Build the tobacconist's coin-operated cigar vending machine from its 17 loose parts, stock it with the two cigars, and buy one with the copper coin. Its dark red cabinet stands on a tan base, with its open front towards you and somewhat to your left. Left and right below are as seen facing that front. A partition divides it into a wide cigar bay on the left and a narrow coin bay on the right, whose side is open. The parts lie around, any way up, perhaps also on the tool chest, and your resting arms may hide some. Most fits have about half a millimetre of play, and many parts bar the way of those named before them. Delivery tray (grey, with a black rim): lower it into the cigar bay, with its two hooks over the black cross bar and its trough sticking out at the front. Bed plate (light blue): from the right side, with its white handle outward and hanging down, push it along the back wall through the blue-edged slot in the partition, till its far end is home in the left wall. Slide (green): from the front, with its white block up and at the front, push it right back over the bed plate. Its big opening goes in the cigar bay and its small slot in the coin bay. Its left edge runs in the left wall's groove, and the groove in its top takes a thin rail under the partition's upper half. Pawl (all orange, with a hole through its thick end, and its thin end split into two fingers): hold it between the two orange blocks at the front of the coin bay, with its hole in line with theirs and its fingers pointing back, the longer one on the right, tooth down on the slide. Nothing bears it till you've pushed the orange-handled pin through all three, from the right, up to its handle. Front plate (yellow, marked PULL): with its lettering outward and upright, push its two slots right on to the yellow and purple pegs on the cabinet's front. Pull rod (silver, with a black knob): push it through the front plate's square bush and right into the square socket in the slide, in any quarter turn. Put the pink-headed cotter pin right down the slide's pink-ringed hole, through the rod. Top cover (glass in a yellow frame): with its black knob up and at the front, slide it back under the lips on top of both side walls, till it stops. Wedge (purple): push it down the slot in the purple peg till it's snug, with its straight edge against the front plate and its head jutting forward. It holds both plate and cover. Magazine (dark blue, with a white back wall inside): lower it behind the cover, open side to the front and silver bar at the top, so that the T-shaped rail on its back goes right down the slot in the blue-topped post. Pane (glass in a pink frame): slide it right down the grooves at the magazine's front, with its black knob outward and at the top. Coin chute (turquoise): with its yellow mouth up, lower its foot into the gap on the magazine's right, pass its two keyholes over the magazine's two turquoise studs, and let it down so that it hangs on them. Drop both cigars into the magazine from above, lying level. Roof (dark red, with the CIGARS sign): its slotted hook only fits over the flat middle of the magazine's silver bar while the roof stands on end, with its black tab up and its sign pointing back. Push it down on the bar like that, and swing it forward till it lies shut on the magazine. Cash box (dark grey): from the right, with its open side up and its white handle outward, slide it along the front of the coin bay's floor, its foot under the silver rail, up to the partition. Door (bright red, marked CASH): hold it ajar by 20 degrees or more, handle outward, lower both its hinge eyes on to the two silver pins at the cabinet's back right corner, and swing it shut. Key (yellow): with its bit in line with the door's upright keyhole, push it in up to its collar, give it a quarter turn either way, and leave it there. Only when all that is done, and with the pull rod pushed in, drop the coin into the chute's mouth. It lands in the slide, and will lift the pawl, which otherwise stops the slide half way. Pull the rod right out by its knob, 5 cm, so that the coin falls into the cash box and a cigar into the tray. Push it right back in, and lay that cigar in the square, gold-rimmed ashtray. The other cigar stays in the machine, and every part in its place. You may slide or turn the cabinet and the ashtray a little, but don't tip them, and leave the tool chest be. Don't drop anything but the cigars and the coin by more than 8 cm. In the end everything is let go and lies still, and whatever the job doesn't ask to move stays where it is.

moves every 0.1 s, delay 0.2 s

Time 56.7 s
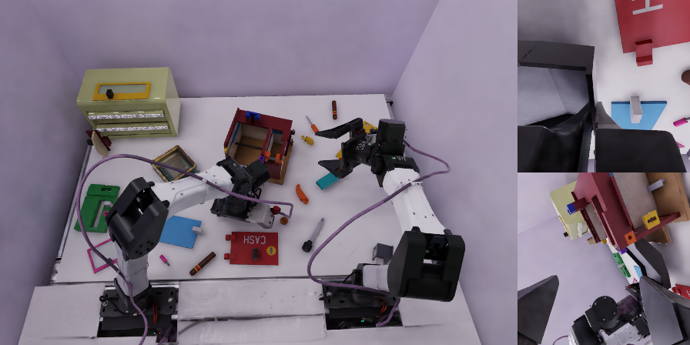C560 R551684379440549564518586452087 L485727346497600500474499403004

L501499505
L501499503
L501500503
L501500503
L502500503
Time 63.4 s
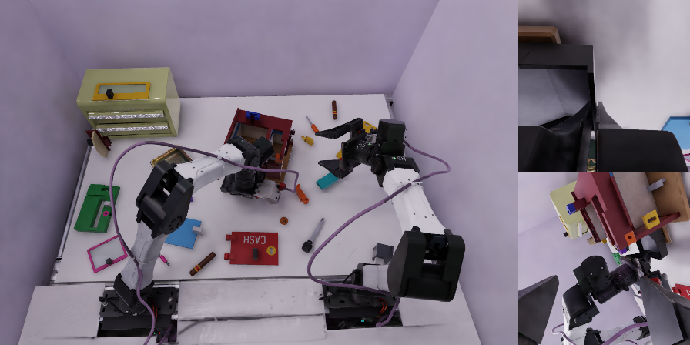C560 R551684379440549564518586452087 L491733367498600500474500403005

L498502497495501500496
L497502497495501500496
L497502496496501500496
L497502496496501500495
L497502496496501500495
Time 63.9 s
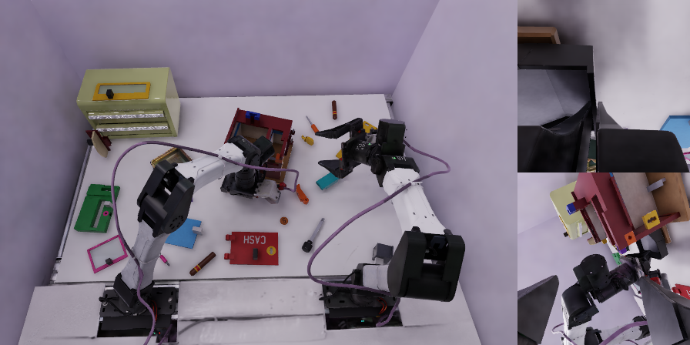C560 R551684379440549564518586452087 L491733367498600499474499403005

L497502496496501500495
L497502496496501500495
L498501496496501500495
L497501497497501500495
L498502497497501500495
L498501497497501500495
L497501496497501501495
L497501496497501501495
L497501496497501500495
L498501497497501500495
L497501496496501501495
L496501494495501501495
L496501494494501501495
L496500493494502501495
L496500492494502501495
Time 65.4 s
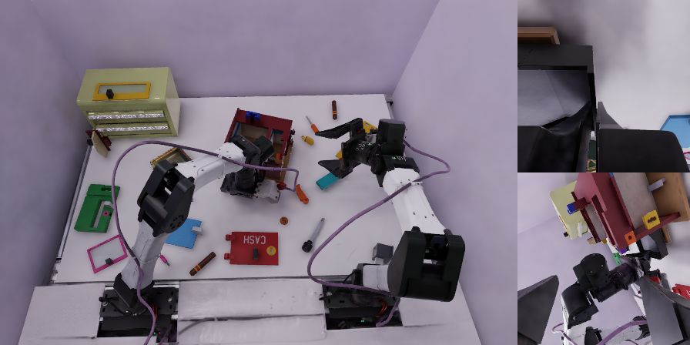C560 R551684379440549564518586452087 L491733367498600498474498403005

L496500492494502501495
L496500493494502501495
L496501494494502501495
L497501496494502501495
L497502497495502501495
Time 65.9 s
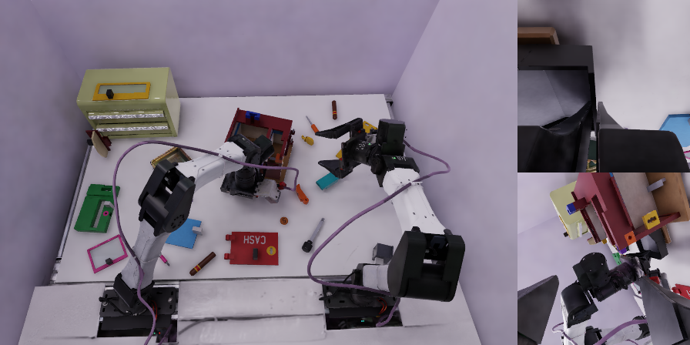C560 R551684379440549564518586452087 L491733367498600497474496404005

L497502497495502501495
L497502496496502501495
L497501497497502500495
L497501497497502500494
L497502497497502500494
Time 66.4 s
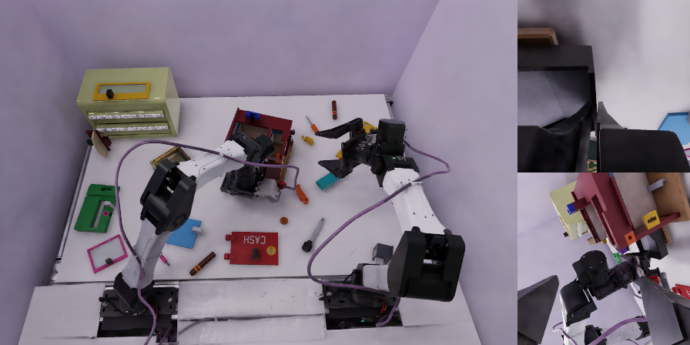C560 R551684379440549564518586452087 L491733367497600495474494404006

L497502497497502500494
L497501497497502500494
L497502496497502501494
L497501496497502501494
L497501496497502501494
L497501497497502500494
L497502497497502500494
L497502497497502500494
L497502497497501500494
L497501496497502501494
L498501498497502501494
L499500499497502501494
L500500500497502500520
L499500499497502500520
L499500499498501500518
L502498498
L502498498
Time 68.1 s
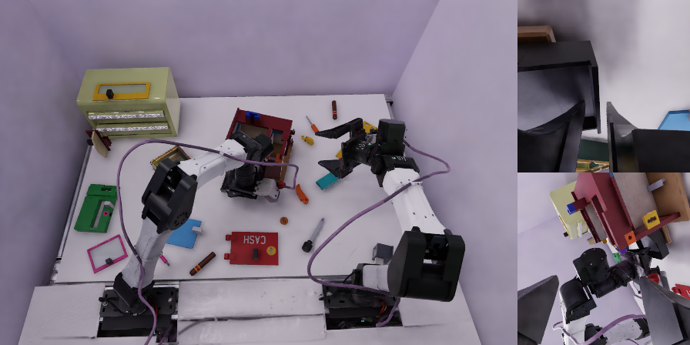C560 R551684379440549564518586452087 L490734367496600492473492404024

L502498498
L502498497
L502499497
L502499497
L502499498
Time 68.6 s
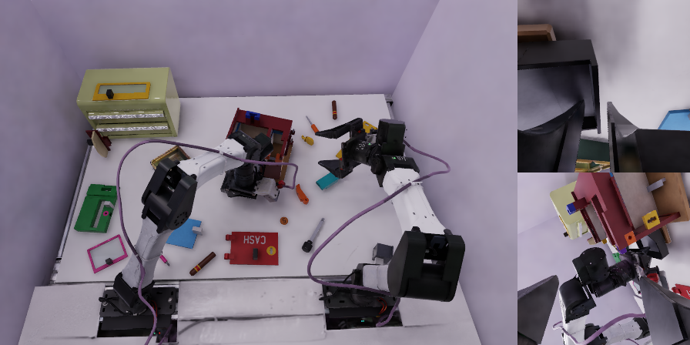C560 R551684379440549564518586452087 L490734367496600493473492404024

L503499498
L503499498
L503499499
L503499499
L503499499
L503499499
L502499499
L502499499
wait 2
L501499496
L500498493
L499498490
L498497486
L498497487
L499496487
L498494488
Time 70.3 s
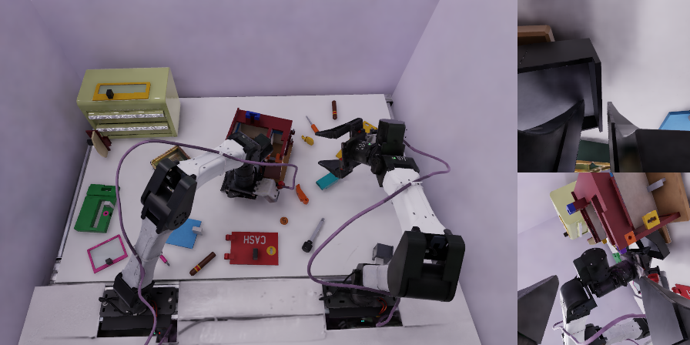C560 R551684379440549564518586452087 L490734366497600493473492404024

L498493488
L498491489
L498489491
L498487493
L499486495503499499500
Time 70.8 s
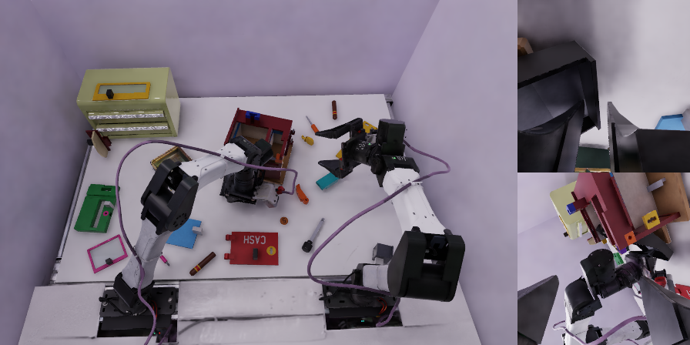C560 R551684379440549564518586452087 L490736363495599489472489405024

L499486497503499499500
L499486498503499499500
L499486498503499499500
L499486498503499499500
L499486499503499499500
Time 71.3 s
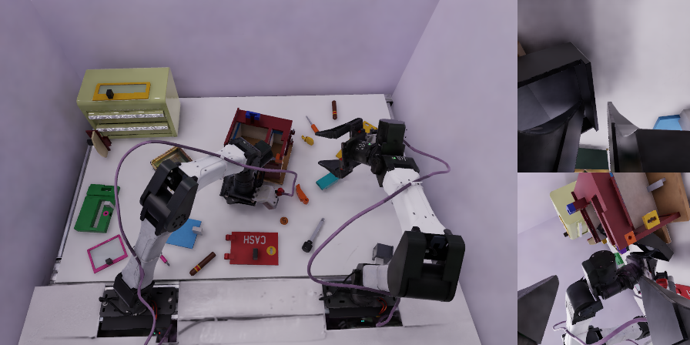C560 R551684379440549564518586452087 L489737362496599489472488405024

L500489500503499499500
L499494500
hold
L498502499
L498501501
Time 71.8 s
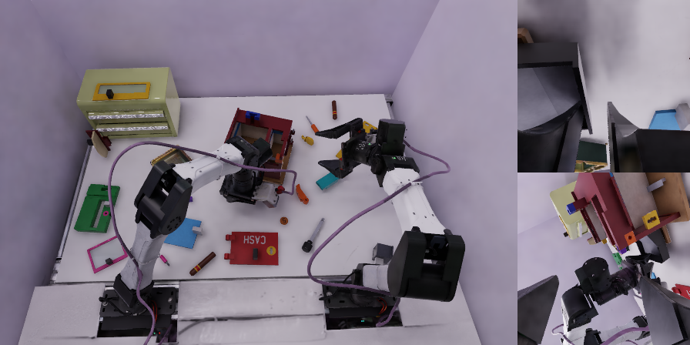C560 R551684379440549564518586452087 L490733362498600492472492404024

L498501500
L498501501
L498501500
L498501500
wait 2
L500501504
L500501508
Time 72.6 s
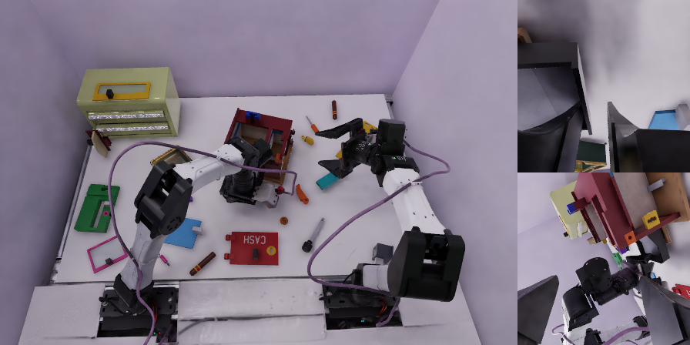C560 R551684379440549564518586452087 L490733362497600493473492404024

L501501512
L502502514
L501505511
L498506509
L497505509
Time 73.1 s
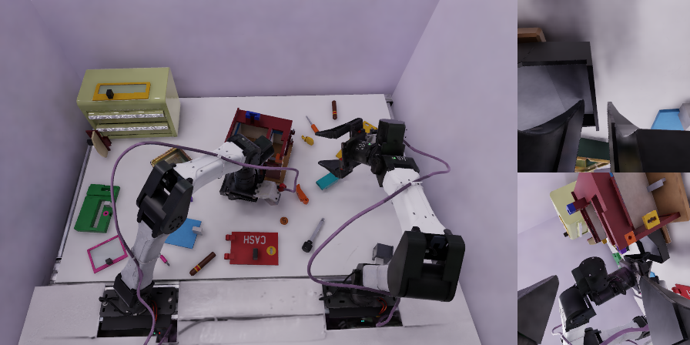C560 R551684379440549564518586452087 L491732364498600494472494404025

L497504510
L497504510
L496504510
L496504510
L496503510
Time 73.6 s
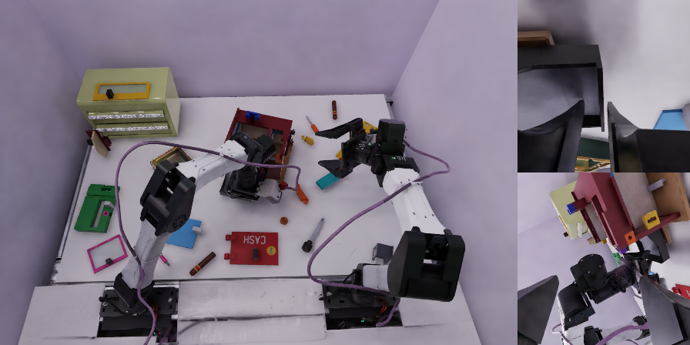C560 R551684379440549564518586452087 L492731365498600493473493404024

L496503510
L496503509
L496504509
L496504508
L496505508
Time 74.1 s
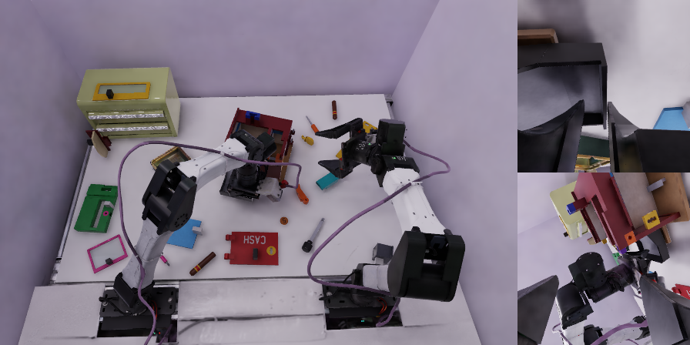C560 R551684379440549564518586452087 L492731366497600493473492404025

L496505508
L496505508
L496505508
L498504507
L500503506
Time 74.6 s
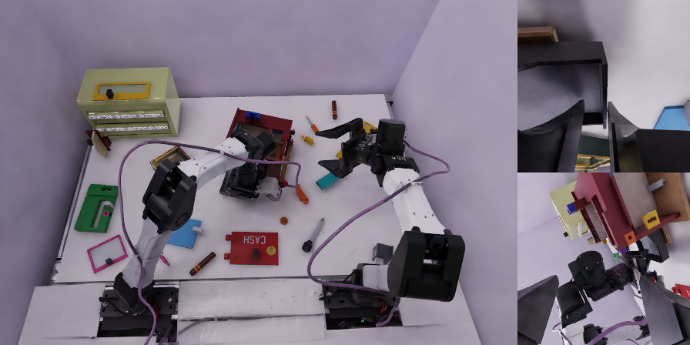C560 R551684379440549564518586452087 L491731367496600491473491404025

L502501505
L502500504
L502500504
L502500503
L502500503
L502500503
L502500503
L502500503
L502500503
L502500502
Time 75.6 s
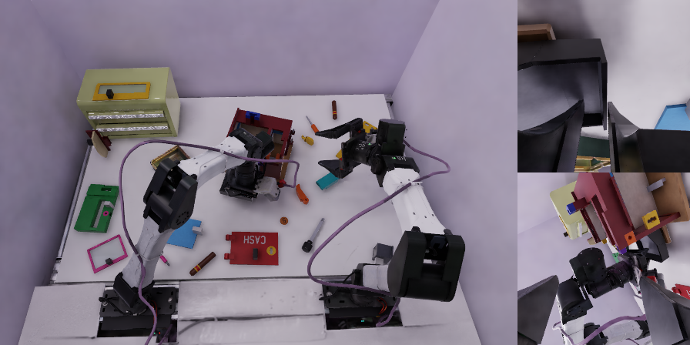C560 R551684379440549564518586452087 L491732367496599490472489405025

L500500498
L500500496
L500500496
L498496491498499502500
L497493486498499502500
L496488484497499502500
L495484484497499502500
L494479485497499502512
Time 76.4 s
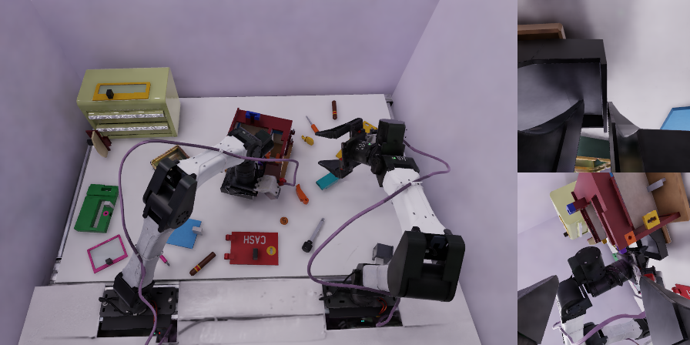C560 R551684379440549564518586452087 L491732369498600492472492404025

L494475485498500502512
L495470487499500501509
L495466489501500500500
L488462489502500498500
L483459487503501497500
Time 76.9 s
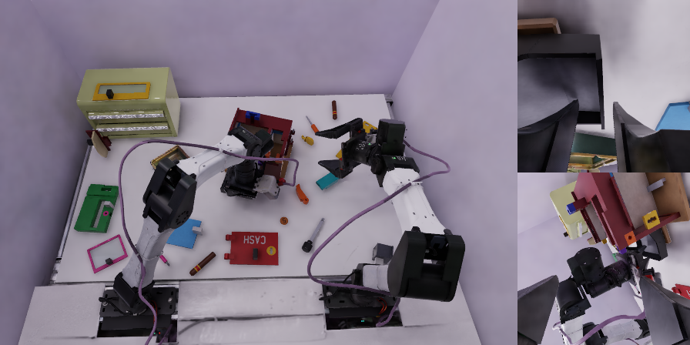C560 R551684379440549564518586452087 L490730368496600491472491404037

L470459483502502497500
L459463481502502498500
L464474485
L462480485
L463485483
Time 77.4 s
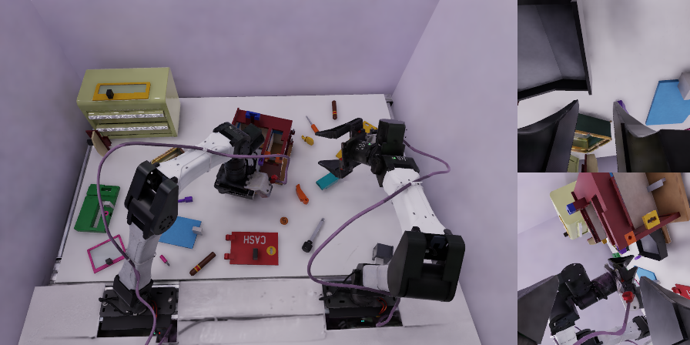C560 R551684379440549564518586452087 L483720365499600495471495404037

L455488478500502500500
L451487478
L452486480
L453489480
L466494483
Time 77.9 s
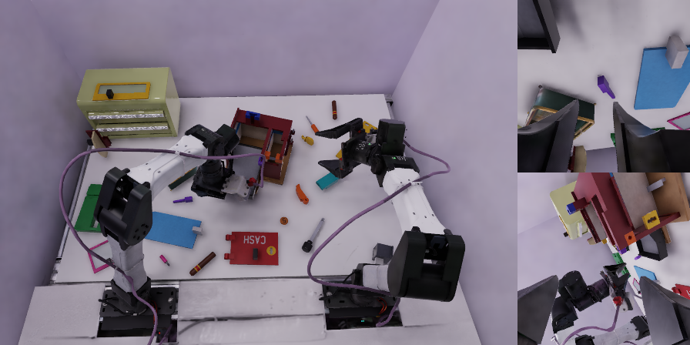C560 R551684379440549564518586452087 L466717361500600496472496404037

L466497481500502500500
L464499480
L456501475500501501500
L464498479
L466499480
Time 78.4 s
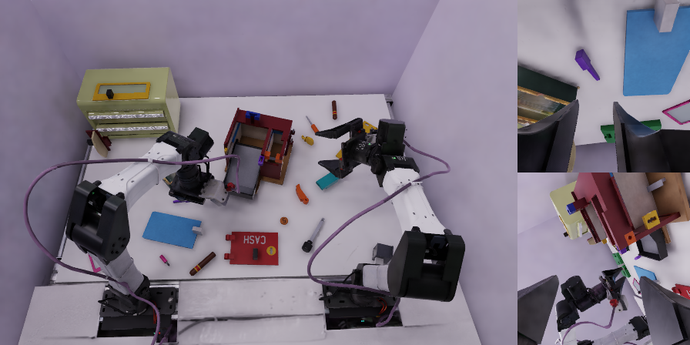C560 R551684379440549564518586452087 L451717356500600497472497404037

L466502479501501500500
L458506473
L468503477
L471502479501501500500
L475505480500501500500
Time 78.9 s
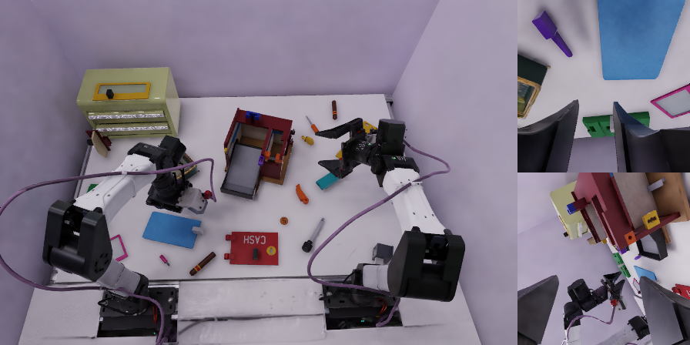C560 R551684379440549564518586452087 L438718351500600499474499403037

L470509476499499500500
L478505480
L484505484500500500500
L487506487501499500500
L486508485
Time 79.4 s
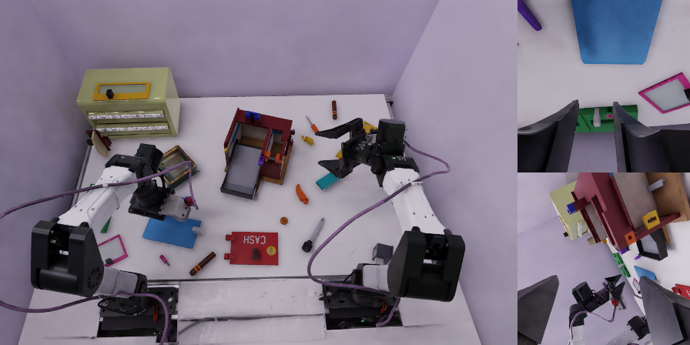C560 R551684379440549564518586452087 L428719347500600502477501403037

L488506486500498500500
L493506486
L497507486498500500500
L499509484496500500500
L499510484495500500500
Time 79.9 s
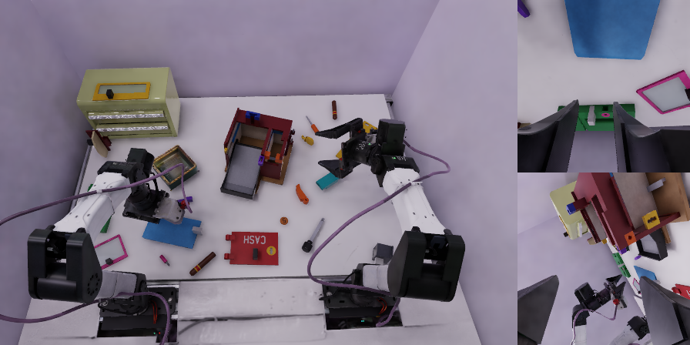C560 R551684379440549564518586452087 L424721346500600504479504402037

L499511483495500500500
L499510483495500500500
L499508484495500500500
L499505486496500500500
L499504487496500500500
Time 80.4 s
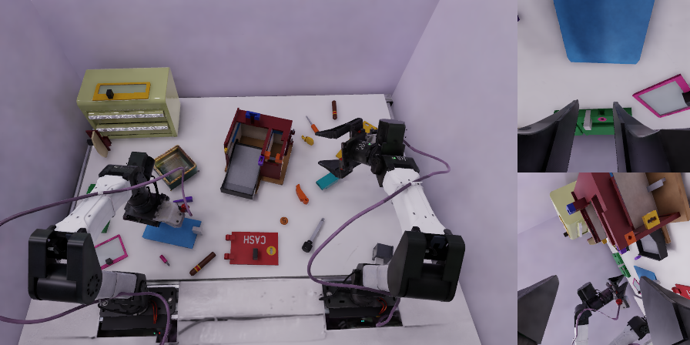C560 R551684379440549564518586452087 L424723344499600503478502402037

L499504487496500500500
L499504487496500500500
L499504489496500500500
L500502491
L500500493
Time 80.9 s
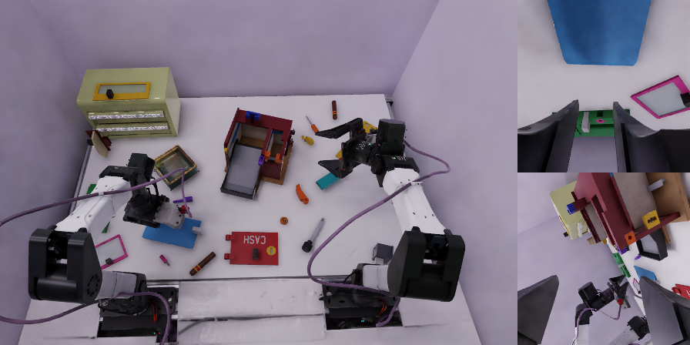C560 R551684379440549564518586452087 L424724343499600501478501402037

L500499495
L500499496
L500499498
hold
hold
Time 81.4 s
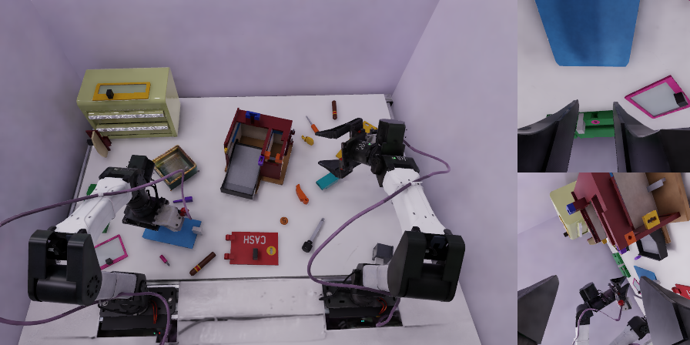C560 R551684379440549564518586452087 L423724341499600499478499402037

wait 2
L502507501
L502515501
L503521501
L503523503
L503519507
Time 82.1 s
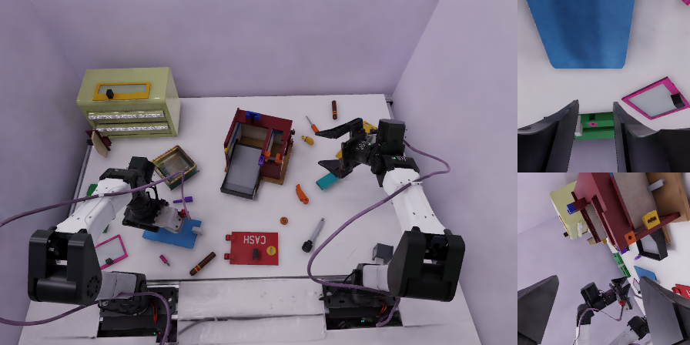C560 R551684379440549564518586452087 L423727339499600498478498402037

L503518508
L503515508
L503515507
L503514506
L503513505
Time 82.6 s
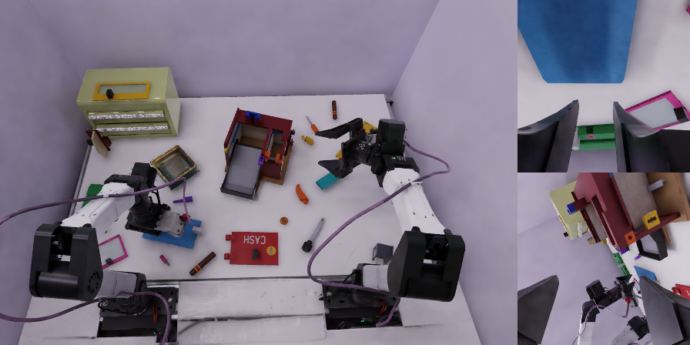C560 R551684379440549564518586452087 L423732340499600498478498402037

L503512505
L503512505
L503510505
L503508504
L502505504
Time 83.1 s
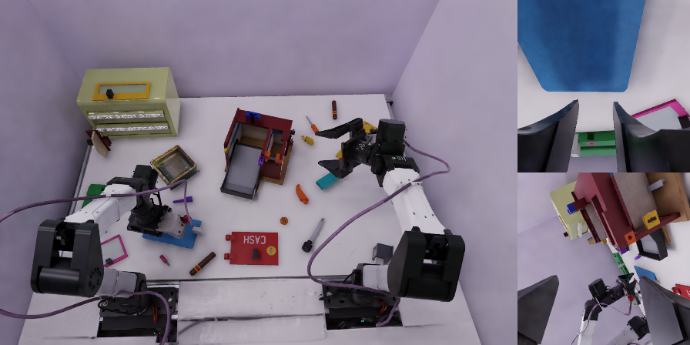C560 R551684379440549564518586452087 L423735340499600499478499402037

L502505503
L502505502
L502505502
L502504502
L502503502
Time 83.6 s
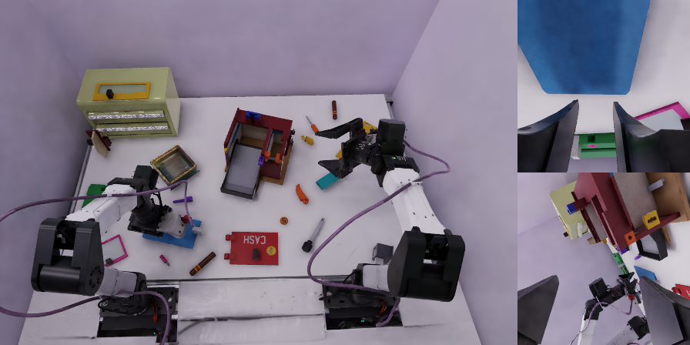C560 R551684379440549564518586452087 L423736341499600499478499402037

L502501501
hold
hold
hold
hold
